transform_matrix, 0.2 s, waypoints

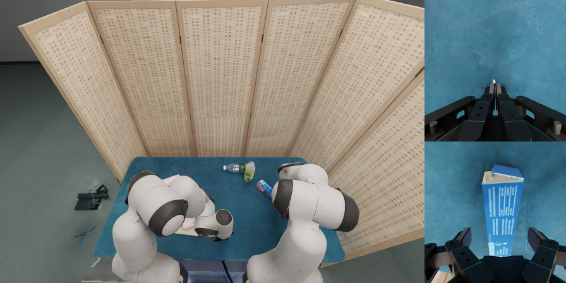R 454 -392 80, 33 27 -91, -63 77 0, 78. L 196 -43 21, 1 -2 -100, 42 -91 2, 2. Camera -101 -14 1144, 68 5 -73, 5 -100 -2
right matrix: -0.700 -0.635 0.327 0.454 -0.574 0.773 0.270 -0.392 -0.424 0.001 -0.906 0.080; gripper: 0.078
left matrix: 0.908 0.418 0.007 0.196 0.418 -0.908 -0.021 -0.043 -0.003 0.022 -1.000 0.021; gripper: 0.002

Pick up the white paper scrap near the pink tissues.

right matrix: -0.701 -0.633 0.329 0.454 -0.573 0.774 0.270 -0.392 -0.425 0.001 -0.905 0.080
left matrix: 0.909 0.416 0.015 0.194 0.416 -0.909 -0.018 -0.041 0.006 0.022 -1.000 0.023; gripper: 0.000
